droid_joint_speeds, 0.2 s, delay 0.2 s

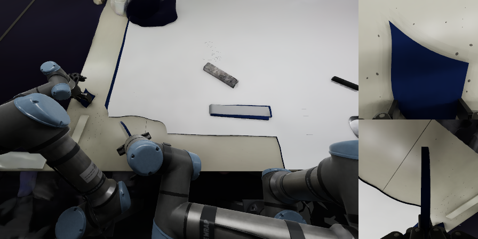R joints -8 -98 -102 -43 71 -135, 302 198 271, 38 39 -84, -57 82 12, 5. L joints -58 -128 -86 -55 90 40, 654 644 6, 0 0 -100, -16 -99 0, 73. Camera 121 1 875, 42 1 -91, 1 -100 -1

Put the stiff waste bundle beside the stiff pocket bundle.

[-0.45, -0.69, -0.32, 1.45, 0.99, 0.77, 1.00, 0.00, 0.11, 0.07, -0.17, 0.00, 0.00, 0.62]
